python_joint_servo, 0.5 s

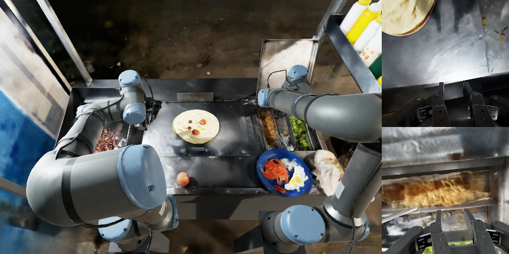R joints -86 -114 -107 -49 90 -85, 579 -401 258, 0 0 -100, 100 -4 0, 37. L joints -77 -87 -123 -60 90 115, 440 281 357, 0 0 -100, -98 20 0, 31. Camera -114 38 1181, 55 3 -83, 2 -100 -2
right.servo_j([-1.502, -1.993, -1.864, -0.857, 1.576, -1.475])
right.gripper.move(0.037)
left.servo_j([-1.339, -1.523, -2.139, -1.046, 1.570, 1.999])
left.gripper.move(0.031)

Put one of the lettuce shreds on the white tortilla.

right.servo_j([-1.727, -2.005, -1.876, -0.839, 1.572, -1.700])
right.gripper.move(0.036)
